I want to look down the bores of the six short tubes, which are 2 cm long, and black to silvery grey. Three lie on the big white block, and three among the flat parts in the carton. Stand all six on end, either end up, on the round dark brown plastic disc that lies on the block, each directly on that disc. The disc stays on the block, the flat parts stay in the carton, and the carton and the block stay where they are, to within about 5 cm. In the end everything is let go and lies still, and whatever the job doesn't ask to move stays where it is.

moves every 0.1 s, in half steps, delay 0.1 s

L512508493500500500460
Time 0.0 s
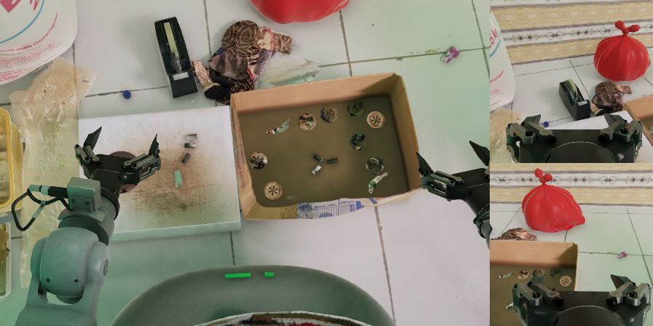C575 R586761325480560578597504523097e570708181 L449755332512557581599499486097e429704180

L523518485500502502460
L539532478500508504460e464488498
L543540480500512508460e448488505
L539544480498514510465
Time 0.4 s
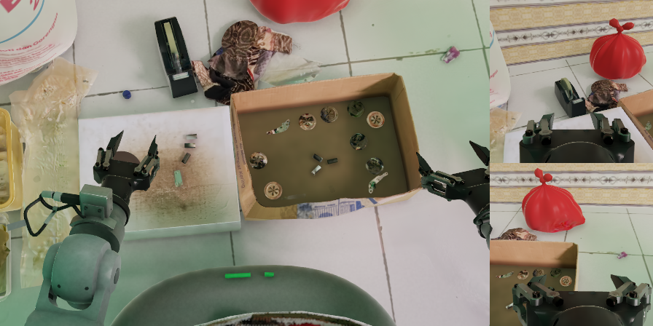C575 R586761325480560578597504523097e570708181 L453758330513556582599502483050e426703179

L537542480498514508477
L529536485496514506491
L529536483494516506500e461496518
L523530483494516504500e459494520
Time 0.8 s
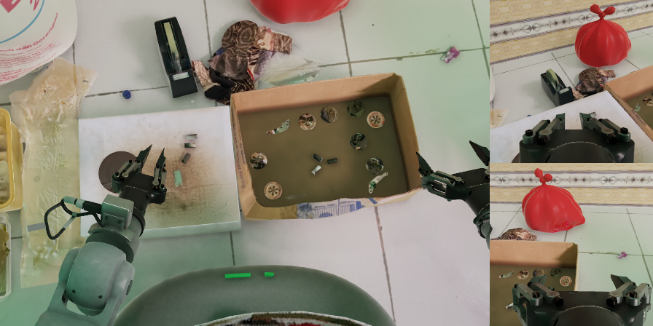C575 R586761325480560578597504523097e570708181 L460766326518558579596506473022e421702181

L521530483492516504500
L519528485490514502500
L517526485490514502500
L513526485490514500500
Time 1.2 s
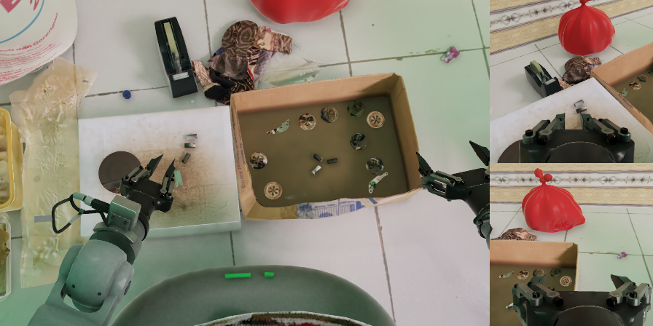C575 R586761325480560578597504523097e570708181 L464772323525563574593507463022e414701185

L511524487490514500500
L506514494494510500500
L506512496494508500500
L508516494492508498500
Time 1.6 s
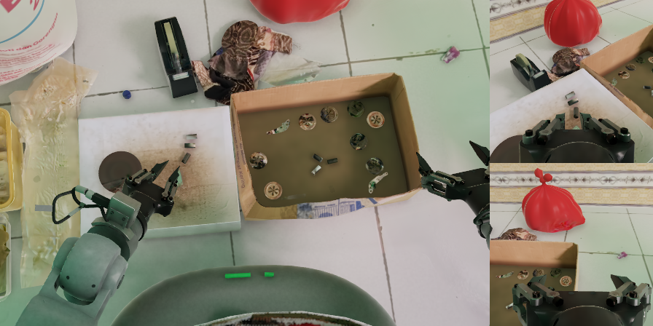C575 R586761325480560578597504523097e570708181 L466775321530567568589505455022e410701188

L506514496490510498500e469496530
L504516498492510498500e470496532
L502514502494508500500
L504516498494506500500
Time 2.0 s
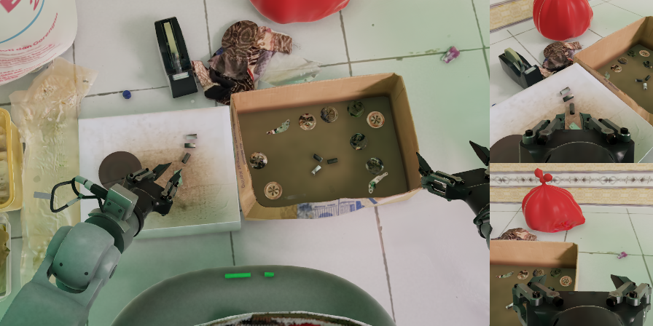C575 R586761325480560578597504523097e570708181 L467778320535570562586501449022e406701193

L502508498
L502504498
L502504498
hold
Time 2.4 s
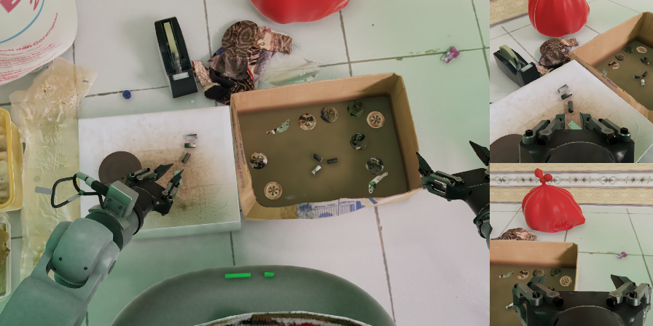C575 R586761325480560578597504523097e570708181 L467779320536572560585501448022e405701195

hold
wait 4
L502504504
L502506510500498500500
L503508512500496498500
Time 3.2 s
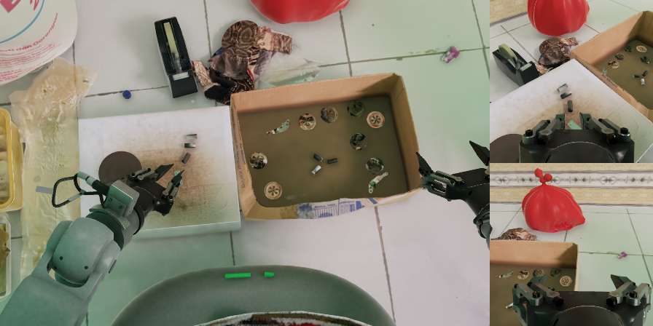C575 R586761325480560578597504523097e570708181 L468780321536572560585501448022e405701195

L504510510500496500500
L504510510500496500500
L507508512500496500500
L505510512500496500500e501504514
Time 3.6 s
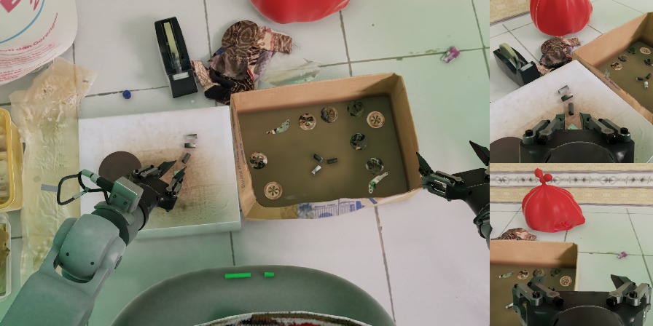C575 R586761325480560578597504523097e570708181 L469782323535572560587500450022e407703197

L504510510500496500500e499504516
L502510510500496500500
L502508508
L504508506
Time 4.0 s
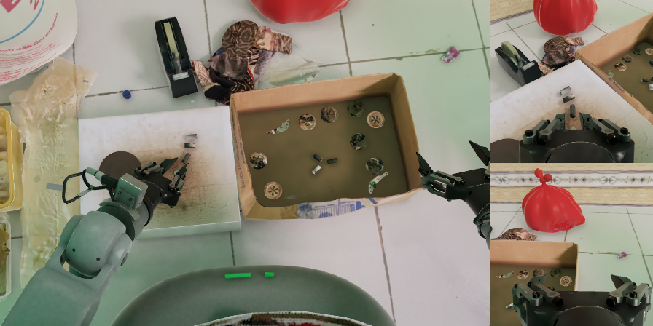C575 R586761325480560578597504523097e570708181 L469784325534572561588500452022e408704199

L502508504
L502508504
L502508504e491500514
L504508506e489498515
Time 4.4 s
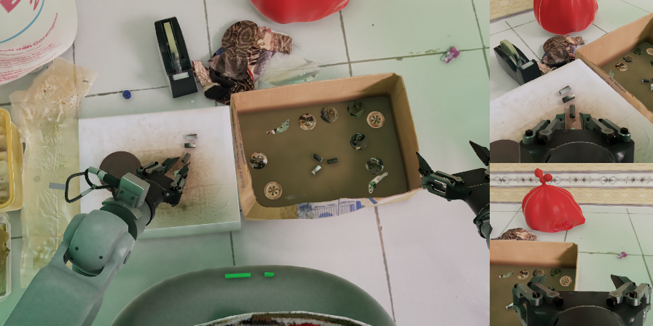C575 R586761325480560578597504523097e570708181 L470785325534572561588499453022e409705200

L502508504
L502506504
L500508504
L500510504
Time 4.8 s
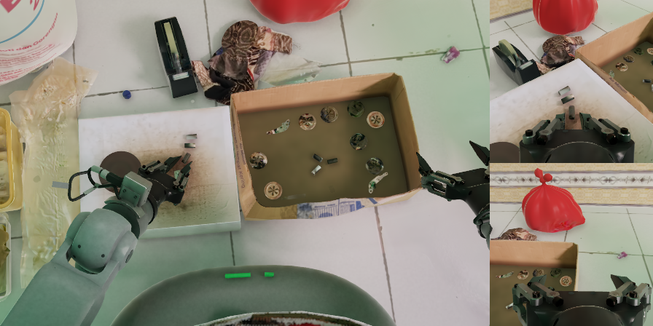C575 R586761325480560578597504523097e570708181 L471786326534571562588500452022e408705202

L502512502
L500500500
L500500500500500500500
hold
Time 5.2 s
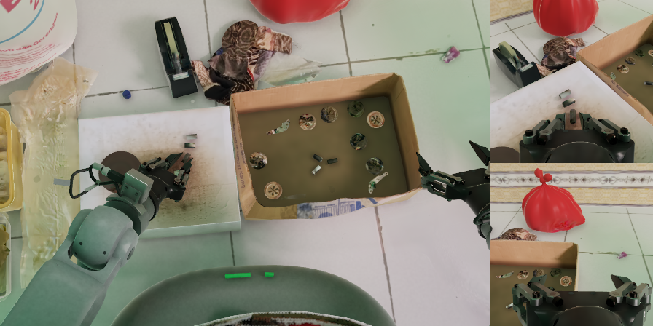C575 R586761325480560578597504523097e570708181 L471786328534571562588500452021e408705203

hold
L500502498500500500479
L500502498500500500479
L500502498500500500487
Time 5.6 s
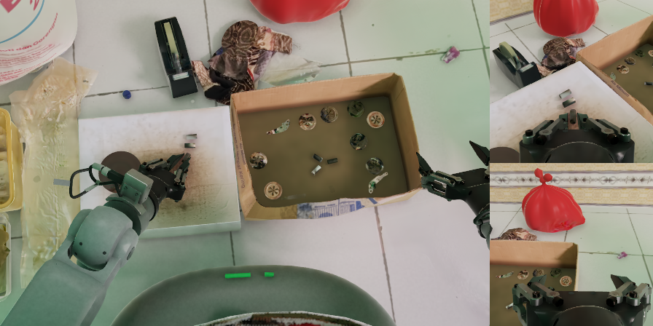C575 R586761325480560578597504523097e570708181 L471786328534571562588500452010e408705202

L500502500500500500493
L500500500500500500493
L500500500500500500493
L496484498498494498493
L494470496498490494493
L494462498497478486493
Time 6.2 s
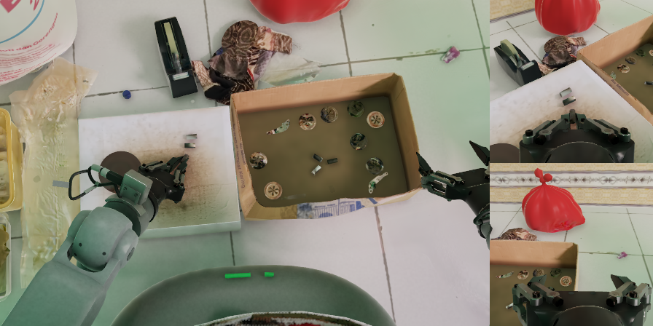C575 R586761325480560578597504523097e570708181 L471785327533571562589498454008e409705201

L490468500495470482493
L492474498493468480493e532506466
L488474503495468480493e529504473
L486474501495468478493
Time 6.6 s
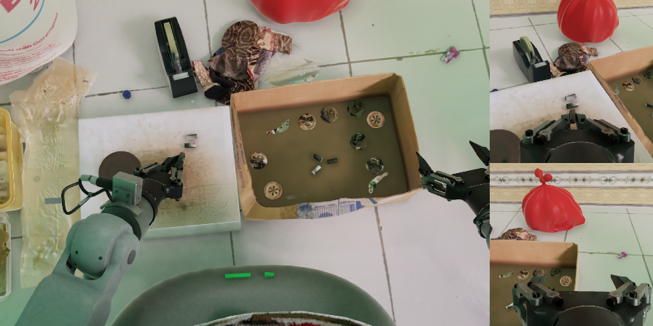C575 R586761325480560578597504523097e570708181 L469780326529570565595485474008e415706194

L486476501493468476493
L482478501491468476493e521500481
L482478503493470476493e507498488
L478478501493472478493
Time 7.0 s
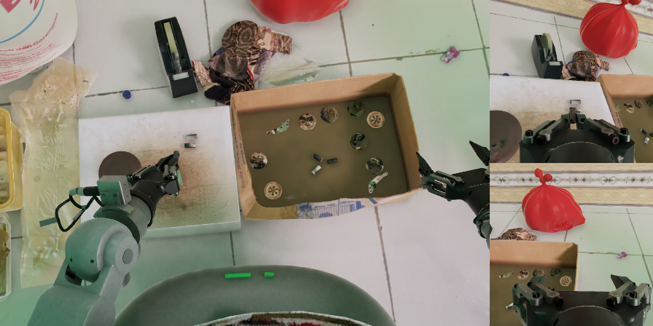C575 R586761325480560578597504523097e570708181 L466776326526569567595468497008e422707189

L478480501493472476493
L478480501493472474493e509498488
L476484499491472474493e494496492
L474484501491474474493
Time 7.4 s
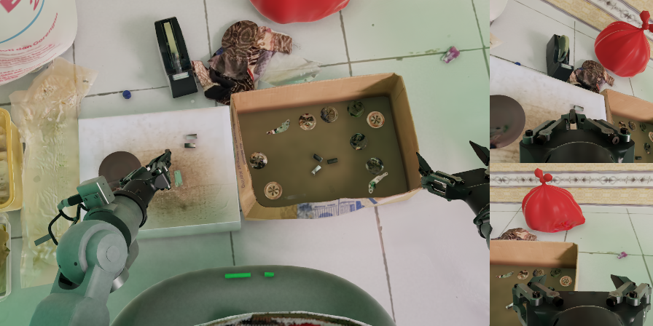C575 R586761325480560578597504523097e570708181 L463773325525569568586451518008e426706186

L474484501491474472493
L472488501489474473493e500498496
L472488501489474475493e484496501
L470488501489476475493
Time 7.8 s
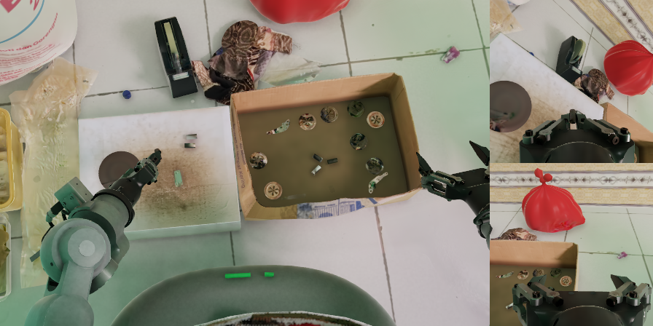C575 R586761325480560578597504523097e570708181 L458771325526569567569438537008e428706185

L472488501489476473493
L468492500489476473493e488498503
L470494501489478473493e468494506
L468500500485480475493
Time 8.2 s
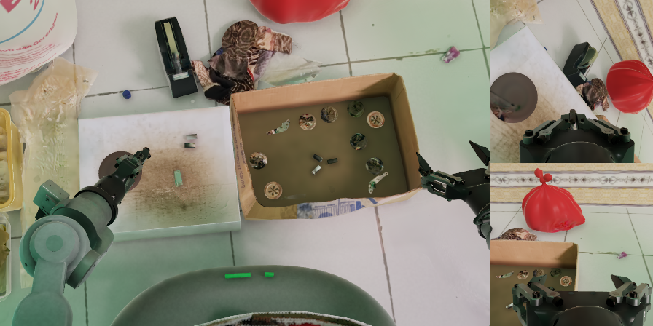C575 R586761325480560578597504523097e570708181 L454769325530569566547429553008e427706185

L470500499485478473493
L468496504487478471493e471496511
L468500502485480471493e451490512
L466506498481482475493
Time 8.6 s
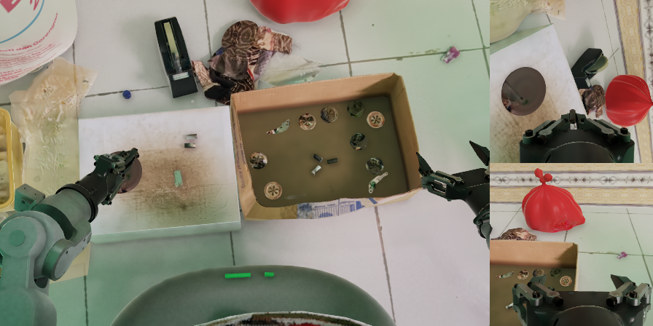C575 R586761325480560578597504523097e570708181 L449769324535569563523428566008e424706186

L472504499481482473493
L468502504483482473493e473498519
L466506504483480473493e467496520
L466510500479482475493
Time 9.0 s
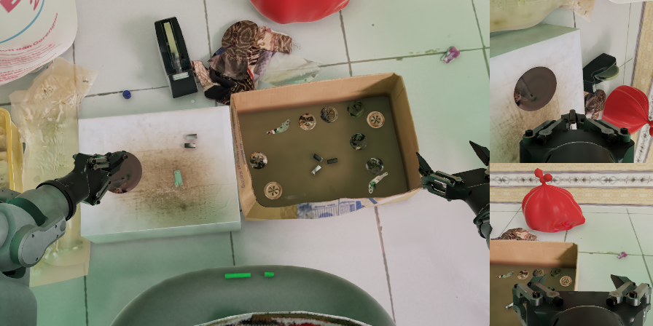C575 R586761325480560578597504523097e570708181 L444770323542570559499436577008e419706190

L472510499479484473493
L470510503479484475493
L468514502477482475493
L472514501475482475493
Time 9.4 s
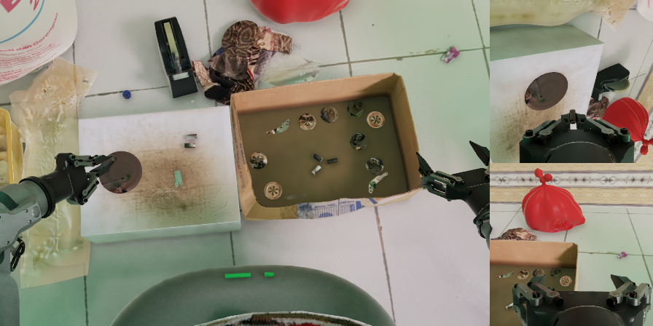C575 R586761325480560578597504523097e570708181 L439772323549570552479451585008e417707194

L474516501475484475493
L478518503475486477493e520520545
L478520503475486479493e526522547
L488510507485488485493
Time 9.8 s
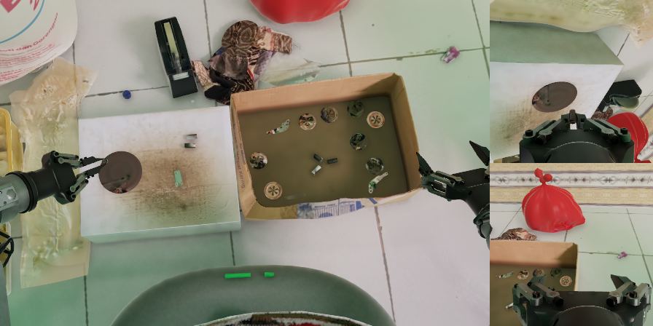C575 R586761325480560578597504523097e570708181 L435776322555570545463473589008e418709202

L490510502485490489493
L496512500483492487493
L494510504483492487493
L492506502490494493493e511508523
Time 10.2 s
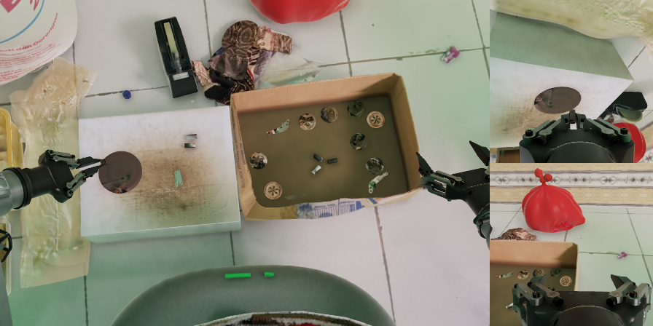C575 R586761325480560578597504523097e570708181 L434778322559570540455487588008e419711207

L494506502492494492493e513508521
L498510504488494491493
L496512504486494491493
L498504504492496494493
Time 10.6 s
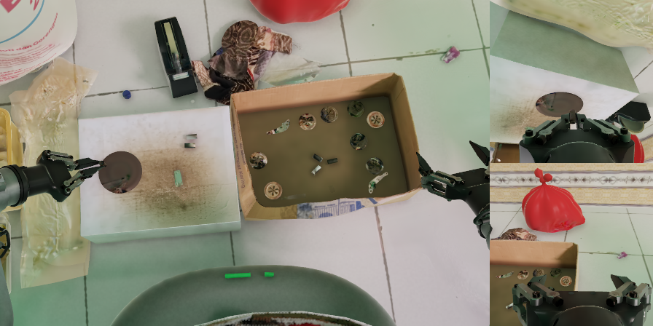C575 R586761325480560578597504523097e570708181 L433781322562570537451498587008e420712211

hold
L502498502
L502496502
L502496502
L502498502
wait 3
L502506502500500502493
L504514502
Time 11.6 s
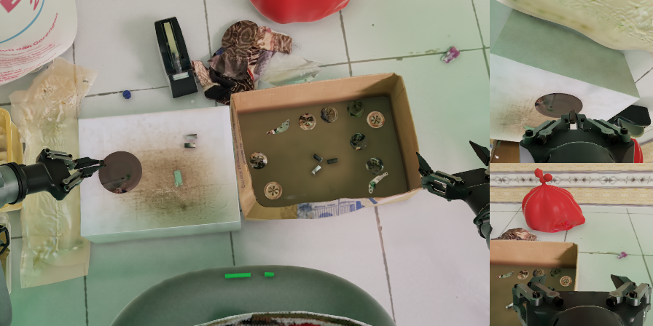C575 R586761325480560578597504523097e570708181 L433781322562570536450501587008e420712213

L506518502
L506520500
L502516500
L500512500
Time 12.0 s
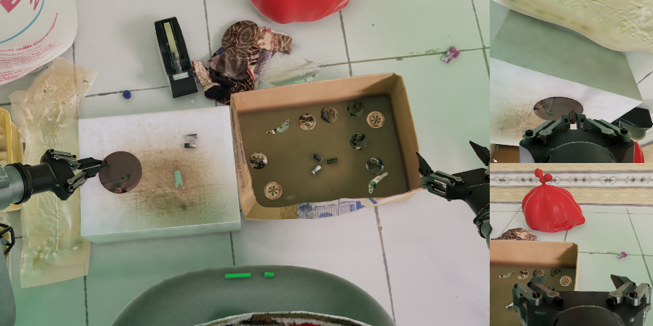C575 R586761325480560578597504523097e570708181 L434784322562570536450500587008e421712214

L498506500500500502514
L500504500500500502514
L500502500500500502512
hold
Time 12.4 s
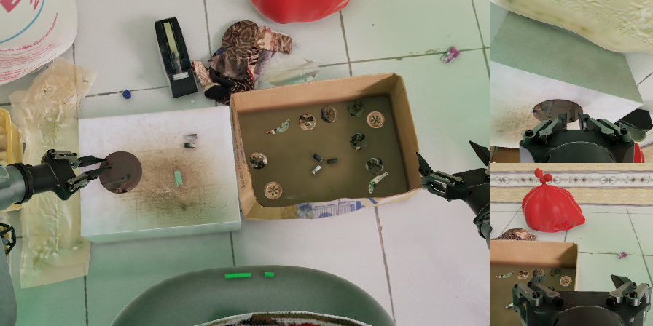C575 R586761325480560578597504523097e570708181 L434785322561570536450500587018e421712214

L506486502500502502500
L512472505502502504500
L535468516511510513500
L553472523517518523500
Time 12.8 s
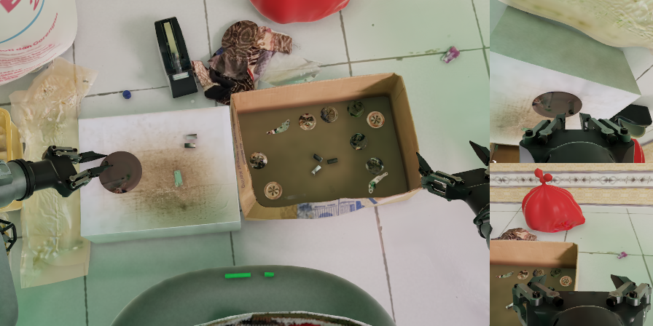C575 R586761325480560578597504523097e570708181 L436782324560572536451497587021e421712213

L567476527519520523500
L565480527515518521500
L561490519509518518500e486496505
L559490521507516514500e477494513
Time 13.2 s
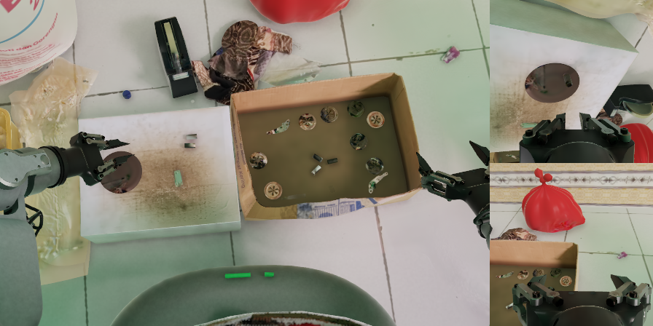C575 R586761325480560578597504523097e570708181 L448778328553577536464481591021e424713212

L549494516505516512500
L549498512500514510500
L543500510496512508500
L542500508496512504500e482496537
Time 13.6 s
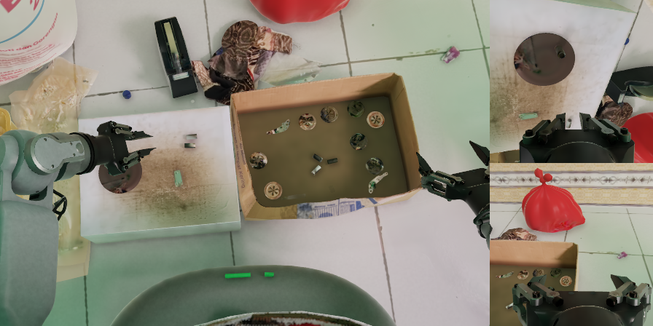C575 R586761325480560578597504523097e570708181 L457778331550580532475477594021e421713217

L538504506492512502500e476492539
L530510501488512503500
L530508501488510499500
L524512499488508497500
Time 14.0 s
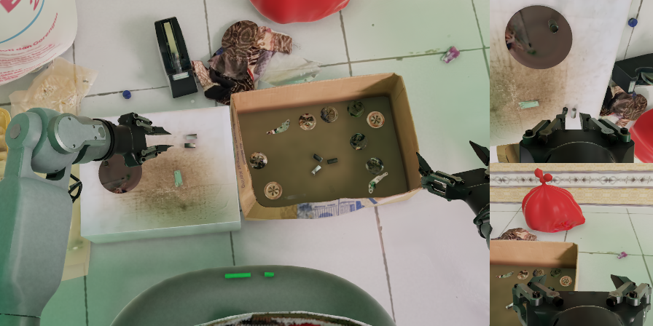C575 R586761325480560578597504523097e570708181 L465778332551583523484483597021e419712225

L516510499490506496500e484492531
L512508499490506496500e480490531
L504512498490504496500
L510512498490504495500
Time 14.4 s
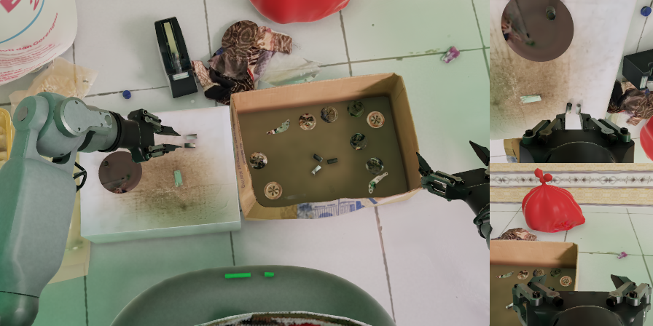C575 R586761325480560578597504523097e570708181 L469780332555583515488490599021e417711231

L506510496492504496500
L506508500492504496500
L506512498492504494500
L506512500492502494500e495494524
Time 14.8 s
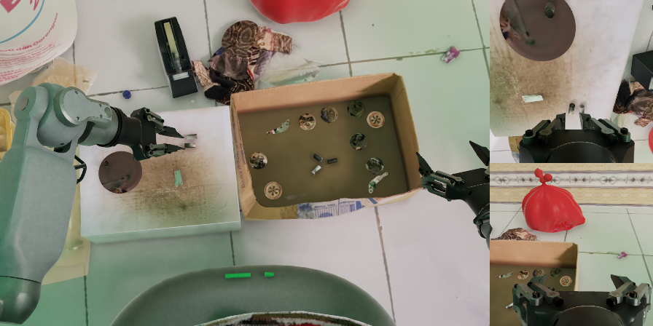C575 R586761325480560578597504523097e570708181 L470781331557581508490497599021e418710236

L504510498494502498500e493494514
L496504500
hold
hold
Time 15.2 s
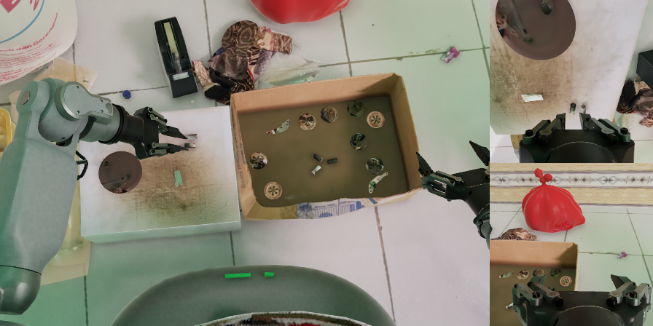C575 R586761325480560578597504523097e570708181 L471783331559581505492500600021e417710238

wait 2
L502508498500496500500
L506516498
L510520496
L512520499
L510516500
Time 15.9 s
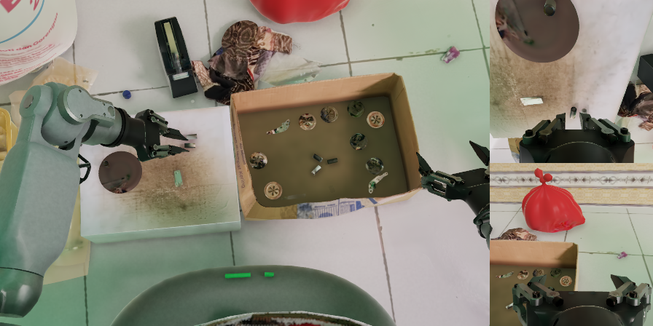C575 R586761325480560578597504523097e570708181 L472785331559581506490500599021e418710238

L508510500
L504504504500498500479
L504504502500500500479
L502502500500500500488
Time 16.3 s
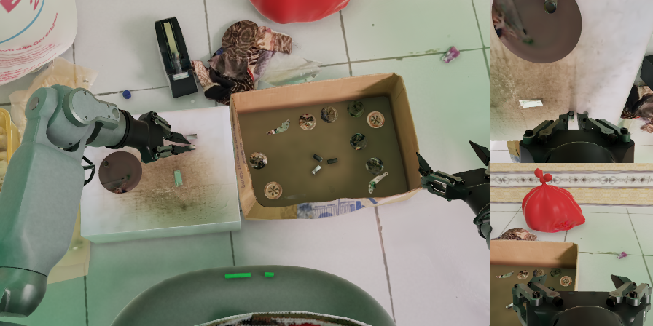C575 R586761325480560578597504523097e570708181 L473787331559581506489500599010e419710238

L502500500500500500493
L494486502504502502493
L486470503508502506493
L478470503519506513493
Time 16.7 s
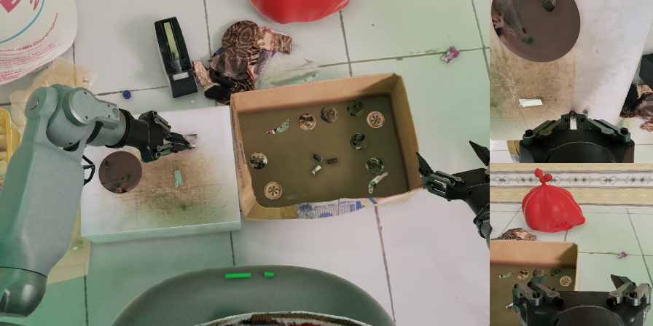C575 R586761325480560578597504523097e570708181 L472786331558581507490499599008e418710237

L478474505529510519493
L480480501531512522493
L482480499529514525493
L480482499527512527493
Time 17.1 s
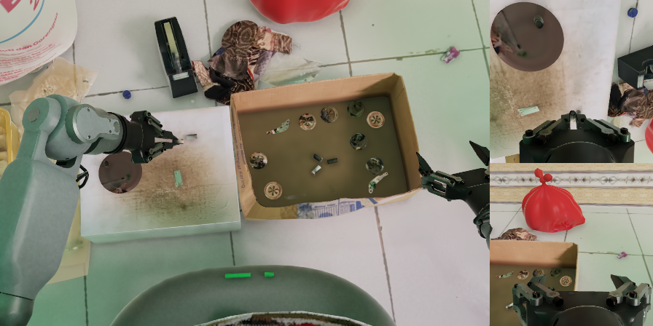C575 R586761325480560578597504523097e570708181 L467782332546587519498480598008e413709230

L480482501525512527493
L482484497523512527493e469486474
L480486499523512527493
L480490495521512529493
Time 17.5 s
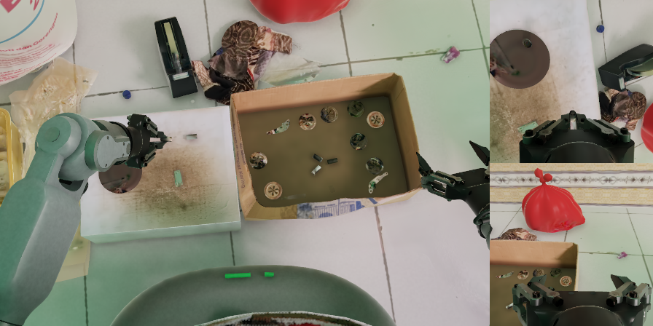C575 R586761325480560578597504523097e570708181 L461779333530590532511463592008e408707224

L480490495520512531493
L480490493520514531493
L480492493518514531493
L480496491516512531493
